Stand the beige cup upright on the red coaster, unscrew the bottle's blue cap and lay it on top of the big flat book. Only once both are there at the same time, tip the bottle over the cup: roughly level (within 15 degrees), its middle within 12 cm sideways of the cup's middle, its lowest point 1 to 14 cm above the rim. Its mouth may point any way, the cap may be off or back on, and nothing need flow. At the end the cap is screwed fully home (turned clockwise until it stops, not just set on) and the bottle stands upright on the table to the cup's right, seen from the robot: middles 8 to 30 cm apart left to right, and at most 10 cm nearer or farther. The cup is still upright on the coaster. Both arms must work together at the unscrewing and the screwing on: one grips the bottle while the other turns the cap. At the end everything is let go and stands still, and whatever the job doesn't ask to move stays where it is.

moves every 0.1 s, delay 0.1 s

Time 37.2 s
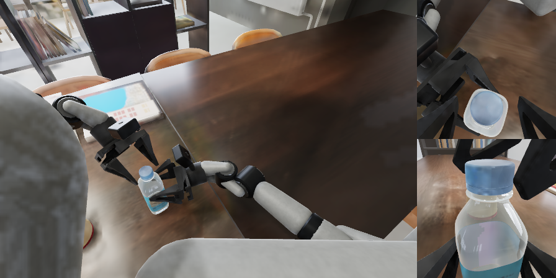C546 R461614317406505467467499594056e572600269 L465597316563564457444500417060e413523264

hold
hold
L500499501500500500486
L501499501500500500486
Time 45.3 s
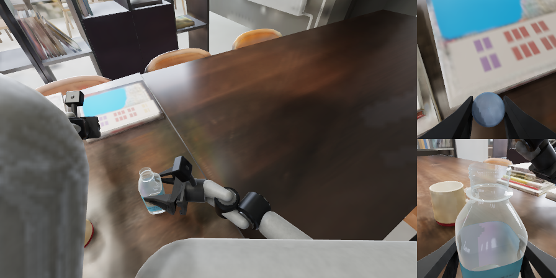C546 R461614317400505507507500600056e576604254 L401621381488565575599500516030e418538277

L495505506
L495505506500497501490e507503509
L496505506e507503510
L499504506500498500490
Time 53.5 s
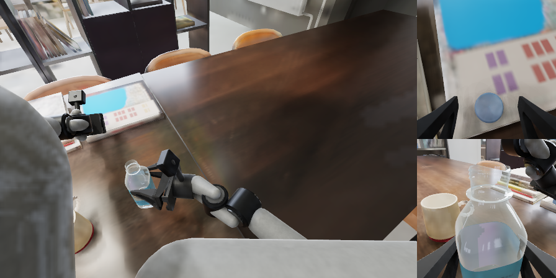C546 R455608317401505511511499599056e573604255 L396625389483564575597500523060e428542289

R516509500499498500490 L500508502
R513506499499497500490 L502508501
R509504499 L502506500
R506505499 L501504500
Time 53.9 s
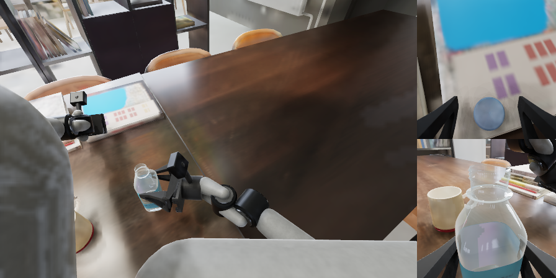C546 R460611318400505509509499600056e576604255 L396627391483564575597500523060e430544291

R503507498 L501503499
R503509498 L501502498
R503510499 L501502498
R502507499 L500502498
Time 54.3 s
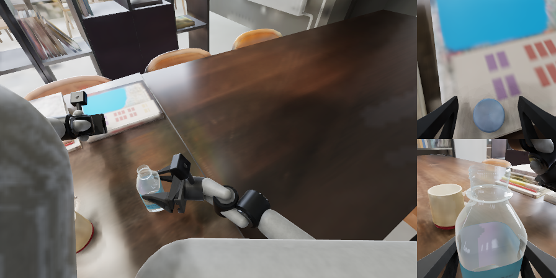C546 R460613318400505508508499600056e576604255 L396627391483564575597500523060e430544291

R501504498 L500502499
R501502498 L501501499
R502502498
R502502498
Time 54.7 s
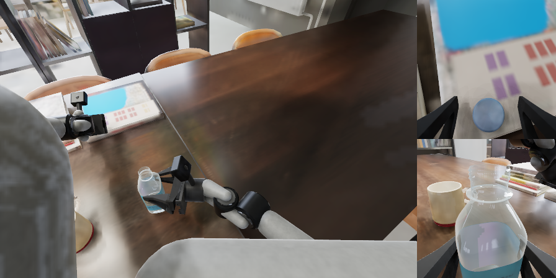C546 R460614318400505508508500600056e576604254 L396628391483564575597500523060e430544291

R502502499
R501501499
hold
hold
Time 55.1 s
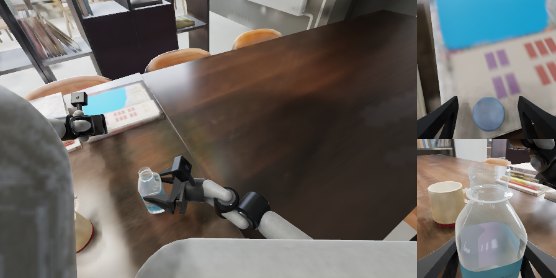C546 R460614318400505508508500600056e576604254 L396628391483564575597500522060e430544291

hold
L500500499500500500486
L500501499500500500486
L501502499500500500493
L501502498
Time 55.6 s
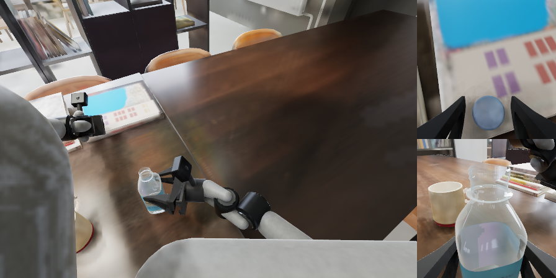C546 R460614318400505508508500600056e576604254 L396628390483564575597500522045e430544291

L501502499
hold
L499500499500499500474
L499499500501499500474
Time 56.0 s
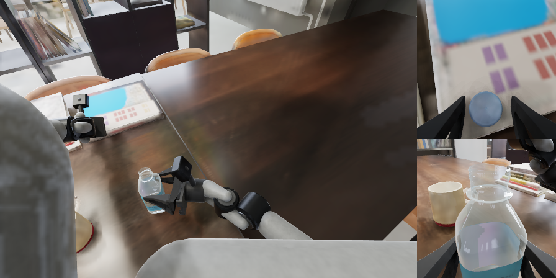C546 R460614318400505508508500600056e576604254 L397629390484565574598500522032e430544291

L498498500501499500486
L499499500500500500491
L499499500500500500491
L499498500500499500491
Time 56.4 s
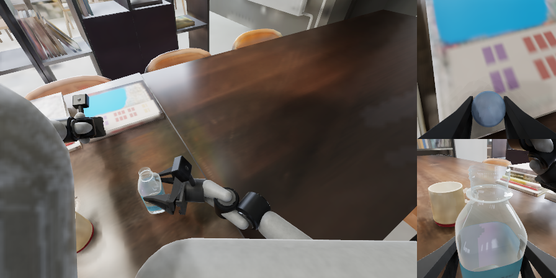C546 R460614318400505508508500600056e576604254 L397629390484565574598500522030e429543290

L501486493
L503474487
L506469481500502501490
L507464480502504501490
L513470478502506501490
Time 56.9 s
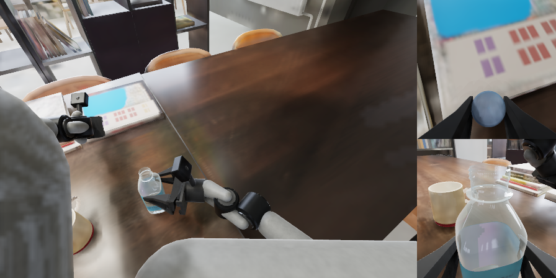C546 R460614318400505508508500600056e576604254 L403620381489566575599499515030e423533282

L515477478501507501490
L518479479500508501490
L519479480501509501490
L519478480502509501490
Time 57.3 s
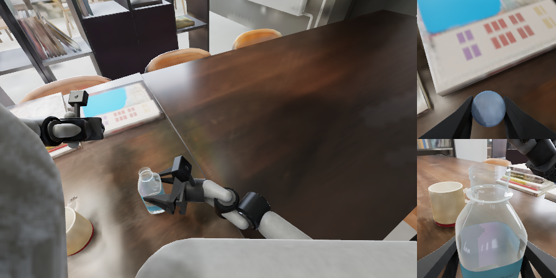C546 R460614318400505508508500600056e576604254 L411614371497566575600499504030e419524273

L519478479501509501490
L521479479501509500490
L522479480501509500490
L522480479501509500490
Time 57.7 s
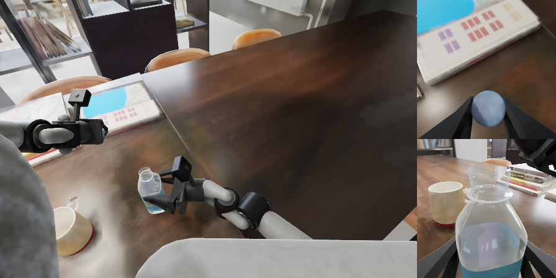C546 R460614318400505508508500600056e576604254 L419608363505566575600500494030e417517265

L522480479501510500490
L522480480501510500490
L522480479500509501490
L523481478500509501490
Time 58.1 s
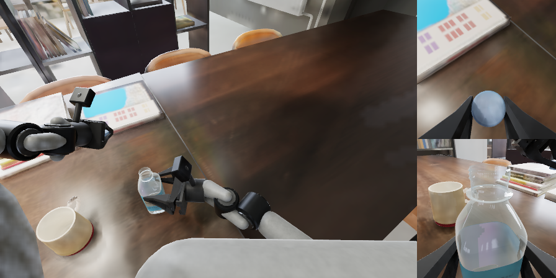C546 R460614318400505508508500600056e576604254 L430600354516565574598500479030e417511255

L523481478501510500490
L522482478500510500490
L522482478500509500490
L523482478501510500490
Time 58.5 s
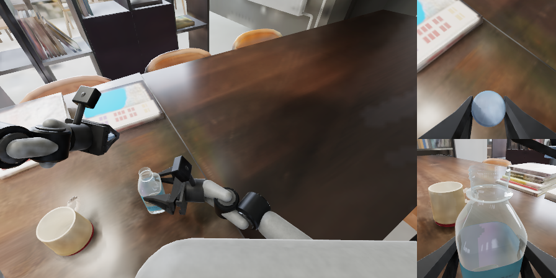C546 R460614318400505508508500600056e576604254 L438595346525565572595499468030e418507246

L523483477500510500490
L522486476500509501490
L524486477501510501490
L524490475500510500490
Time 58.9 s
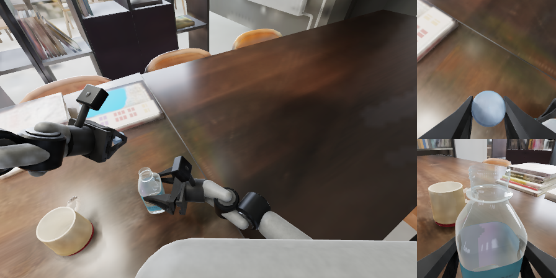C546 R460614318400505508508500600056e576604254 L448590336535565568589500455030e419505236

L523492475500510500490
L524495475500510500490
L523497476500509500490
L514498484500506500490
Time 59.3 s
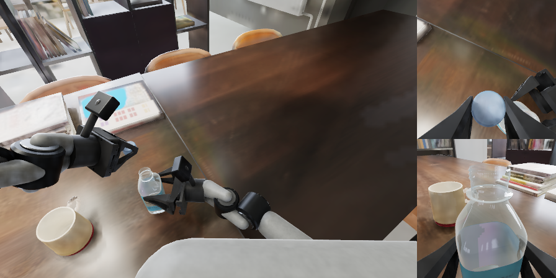C546 R460614318400505508508500600056e576604254 L458588326544564563582499443030e420505228

L511500488500505500490
L511501488500505501490
L513502486500505500490
L510501490500504500490
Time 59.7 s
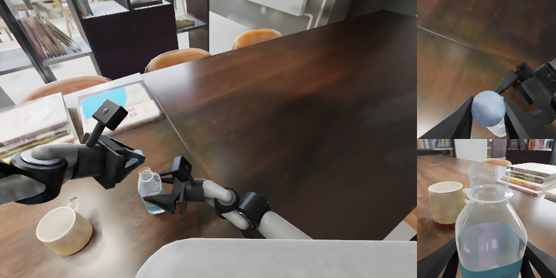C546 R460614318400505508508500600056e576604254 L462588321547565560579499438030e421506224

L506501493
L505502496
L503505498
L501507499500502501490
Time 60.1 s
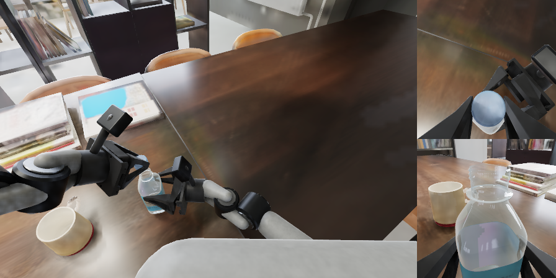C546 R460614318400505508508500600056e576604254 L464589319549564559578499437030e421506223

L502507499
L500509499
L500507499
L499504500
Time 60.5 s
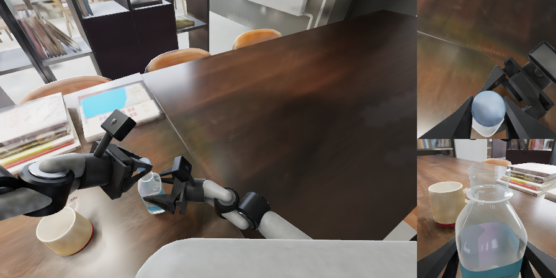C546 R460614318400505508508500600056e576604254 L465592319550564558577499436030e421506225

L499502500
hold
hold
hold
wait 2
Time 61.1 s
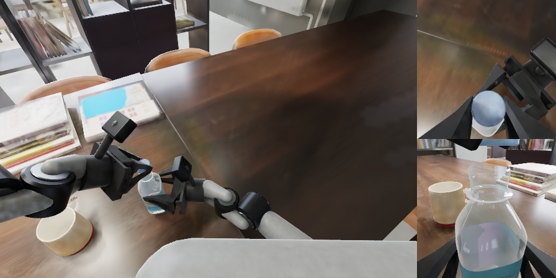C546 R461614318400505508508500600056e576604254 L465592319549565558576500436030e420506226

hold
L498503501
L498505501
L498505500
L500504500
L500504500
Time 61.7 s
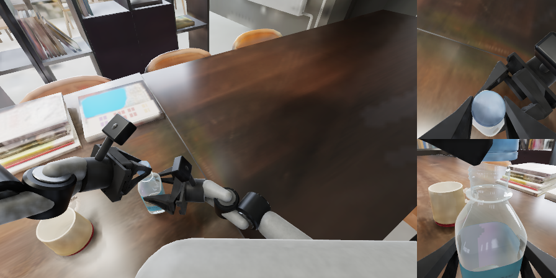C546 R461614318400505508508500600056e576604254 L464594319549565558577500436030e420506228

L500505499
L501505499
L500505500
L500505501
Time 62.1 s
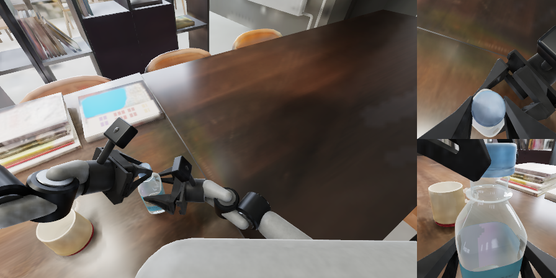C546 R461614318400505508508500600056e576604254 L464596319549565558576499436030e419506230

L500502501
hold
hold
hold
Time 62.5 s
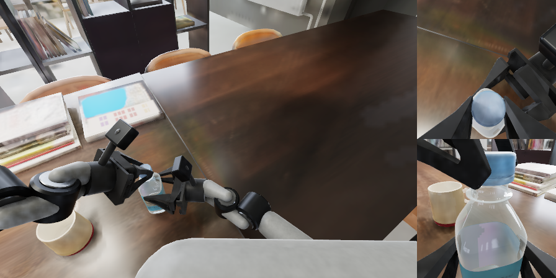C546 R461614318400505508508500600056e576604254 L464597319550565558576500435030e419506231

R499499499500498500490 L500500500500505500490
R500499499500497500490 L500500499500509500490
R500499499500495500490 L499501499499515500490
R500500499500494500490 L499500499499519500490
R499499499500493500490 L499501500500520500490
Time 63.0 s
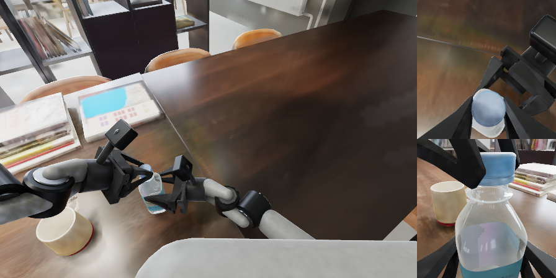C546 R461614317400504502502500600056e576604256 L465597318562564546560499420030e419506234

R499499500500494500490 L499501500500520501490
R500500499500494500490 L500501500500520501490
R500500500500494500490 L500501500500520500490
R500500499500493499490 L500501500500519500490
